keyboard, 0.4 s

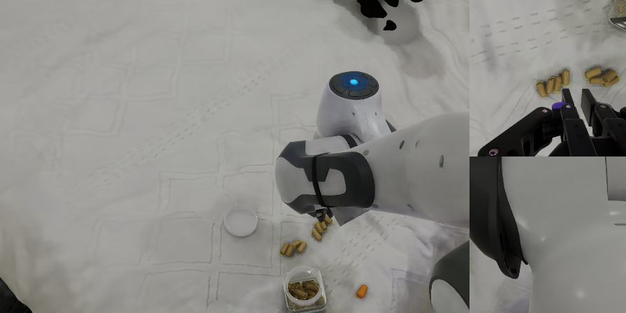R 168 906 572, 1 100 2, -86 2 -50, 15. Camera 1011, 0 79 61, 100 0 0

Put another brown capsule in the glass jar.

> f1 s1
